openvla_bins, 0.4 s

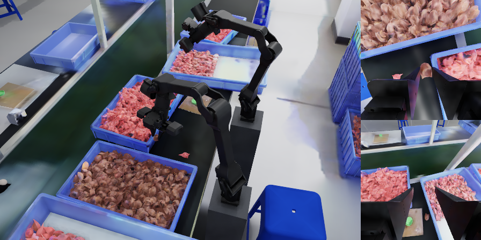R 19 -356 1409, -60 24 76, 51 -61 60, 46. L -94 63 1196, -18 83 52, -82 -42 39, 21. Camera 968, -1 -73 -68

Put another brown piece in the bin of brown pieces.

128 128 128 128 128 128 135 119 191 68 143 79 80 0
